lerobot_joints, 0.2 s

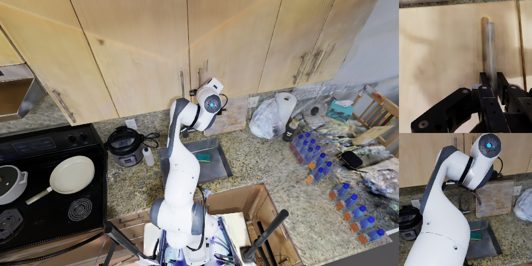R joints -29 -31 8 -111 33 136 -30, 544 -123 866, 87 -1 -49, 1 100 1, 14. Camera -342 21 1596, 63 -10 -77, -16 -99 0
{"j1.pos": -29.4, "j2.pos": -30.6, "j3.pos": 7.7, "j4.pos": -111.4, "j5.pos": 32.6, "j6.pos": 136.0, "j7.pos": -30.4, "grip.pos": 16}

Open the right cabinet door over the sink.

{"j1.pos": -29.1, "j2.pos": -31.2, "j3.pos": 7.7, "j4.pos": -112.4, "j5.pos": 33.4, "j6.pos": 138.2, "j7.pos": -31.1, "grip.pos": 0}
